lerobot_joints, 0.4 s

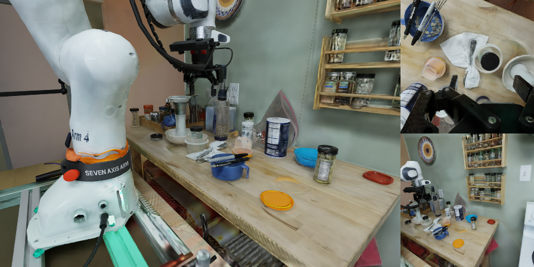R joints 10 -28 8 -151 4 125 -6, 368 115 230, 2 1 -100, -33 95 0, 87. Camera -90 -485 308, 57 77 -28, 80 -60 0
{"j1.pos": 9.6, "j2.pos": -27.9, "j3.pos": 7.5, "j4.pos": -151.1, "j5.pos": 4.4, "j6.pos": 125.4, "j7.pos": -5.6, "grip.pos": 100}

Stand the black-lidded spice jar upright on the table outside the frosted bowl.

{"j1.pos": 11.3, "j2.pos": -21.6, "j3.pos": 10.7, "j4.pos": -152.7, "j5.pos": 5.4, "j6.pos": 132.2, "j7.pos": -2.4, "grip.pos": 100}
